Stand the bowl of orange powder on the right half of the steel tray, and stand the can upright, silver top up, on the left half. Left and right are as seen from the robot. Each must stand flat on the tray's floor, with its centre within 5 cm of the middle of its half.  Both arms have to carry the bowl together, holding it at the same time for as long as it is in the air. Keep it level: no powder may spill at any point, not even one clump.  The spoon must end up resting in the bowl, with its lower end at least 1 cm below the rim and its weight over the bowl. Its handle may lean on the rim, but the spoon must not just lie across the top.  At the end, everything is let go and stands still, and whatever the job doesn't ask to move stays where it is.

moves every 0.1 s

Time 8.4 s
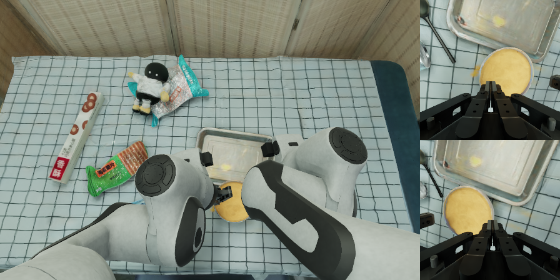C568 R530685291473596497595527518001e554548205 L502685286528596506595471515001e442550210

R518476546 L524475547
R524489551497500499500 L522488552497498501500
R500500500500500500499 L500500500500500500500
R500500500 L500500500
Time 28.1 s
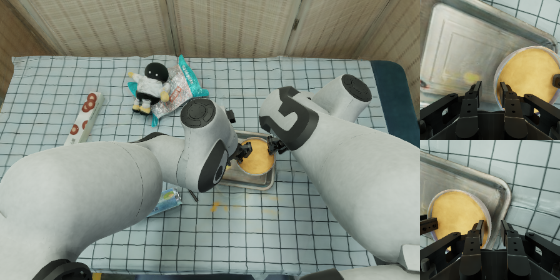C568 R544699323473596497595527518029e541563236 L514700316526597503595474517030e448566242

R495504493497500500511 L505495502502499498510
R493505492497500500500 L507493502
R493504491497500500500 L507492502
R493504491497500500500 L506491502
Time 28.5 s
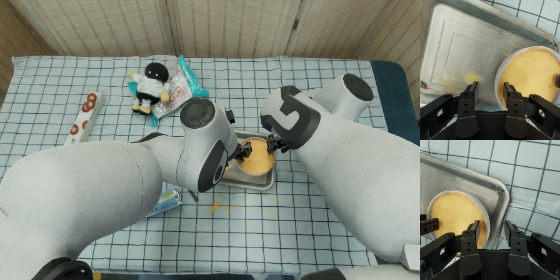C568 R544699324473596497595527518036e542563236 L514701316526597503595474517035e448566242

R497492491497500500500 L504479501
R500481492497500500500 L502468500
R503470492497500500500 L499451499500500499500
R506462491496501500500 L496438496
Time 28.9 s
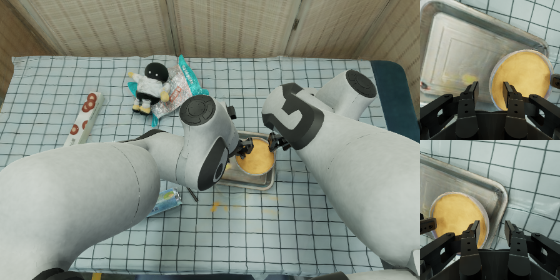C568 R545695325473596498594526519036e543562235 L514695317526596505595473515035e447564239

R512458489496502501500 L493432493495507503500
R518458487495502501500 L491430492493514506500
R528456485495502501500 L485441489490522510500
R535454484495502500500 L480453489489527512500
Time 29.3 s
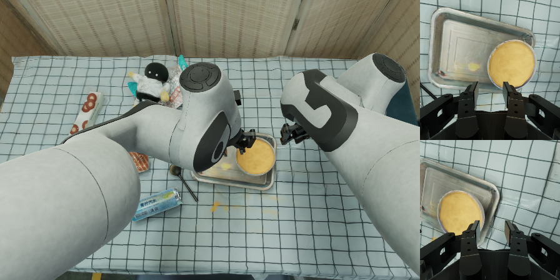C568 R553683326473596498594527519036e547558229 L511677315520598495598481502035e445558231

R531460484495502500500 L470471484488529514540
R524467484495502500500 L463485480488530514540
R511480485494502500500 L457493477488531514540
R501490486494501500500 L454495474488531514537
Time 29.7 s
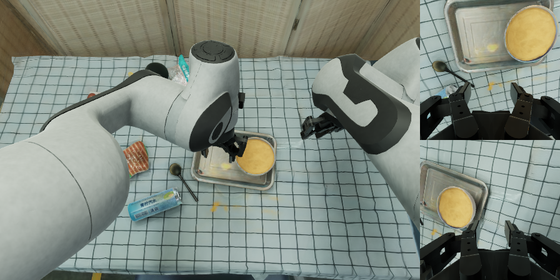C568 R562673325472596499594527519036e551555225 L501673309501598480596494473060e444557230

R495497487494501500500 L452495474487531514528
R494500487494501499500 L452493474488531514520
R494501488494501499500 L452494474488531514511
R494501488494501499500 L452495473488531514500
